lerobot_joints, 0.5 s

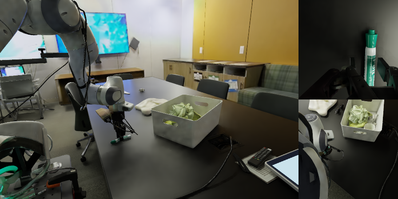R joints 40 44 2 -110 -4 153 37, 447 406 28, -3 -1 -100, -12 99 -1, 42. Camera 269 -441 505, 38 88 -29, 91 -41 -5
{"j1.pos": 39.5, "j2.pos": 43.7, "j3.pos": 2.2, "j4.pos": -110.1, "j5.pos": -4.3, "j6.pos": 153.5, "j7.pos": 37.3, "grip.pos": 47}

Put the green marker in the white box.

{"j1.pos": 39.7, "j2.pos": 45.9, "j3.pos": 2.0, "j4.pos": -108.0, "j5.pos": -4.6, "j6.pos": 154.9, "j7.pos": 36.7, "grip.pos": 2}
